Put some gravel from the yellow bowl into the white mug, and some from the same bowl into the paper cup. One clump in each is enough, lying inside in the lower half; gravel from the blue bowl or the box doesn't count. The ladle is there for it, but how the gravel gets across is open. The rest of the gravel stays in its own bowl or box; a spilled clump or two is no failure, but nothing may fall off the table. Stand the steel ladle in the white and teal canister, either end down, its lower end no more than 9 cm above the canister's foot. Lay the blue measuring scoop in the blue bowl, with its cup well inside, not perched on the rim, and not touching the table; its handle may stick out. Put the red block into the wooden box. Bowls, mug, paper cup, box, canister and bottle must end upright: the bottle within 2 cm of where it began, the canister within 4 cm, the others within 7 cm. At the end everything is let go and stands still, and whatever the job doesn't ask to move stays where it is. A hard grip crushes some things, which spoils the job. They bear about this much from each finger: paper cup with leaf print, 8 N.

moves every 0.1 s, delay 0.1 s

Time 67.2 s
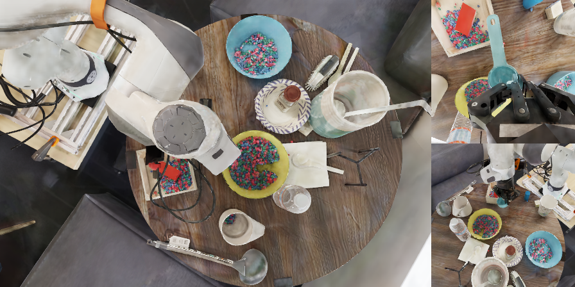C584 R497696284506599516505484599005e389617332

R536506564497505523496
R537505564497505523496
R539505563496505522496
R541505562496505522496
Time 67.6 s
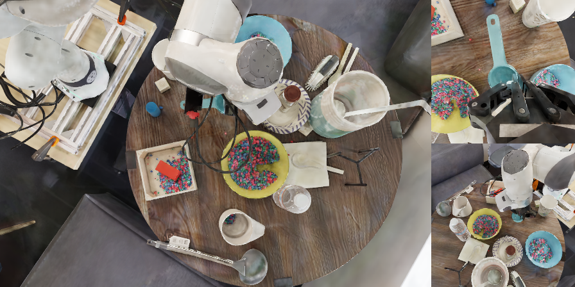C584 R508698307487598516511485598005e403618332

R542505562496505522496
R543505563496506521496
R545505564496506521496
R541515556497505519496
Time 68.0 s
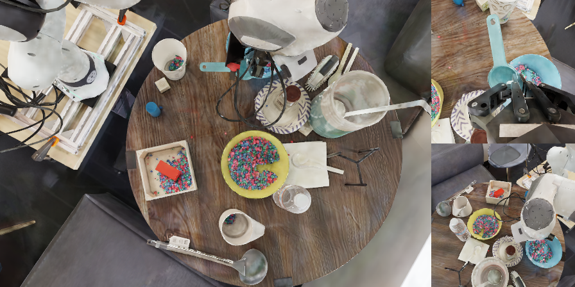C584 R520701329469594515516489598005e423624333

R537525547497505516496
R525536526498504512496
R514542510498504508496
R505534499499504505496
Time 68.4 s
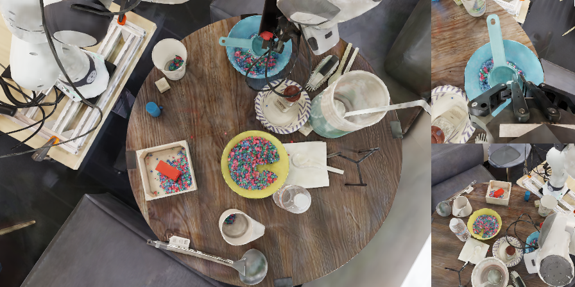C584 R530711345457589514518494598005e441635335

R501524496499504502496
R500509496499504501496
R498501496499503500496
R498500496499503500496
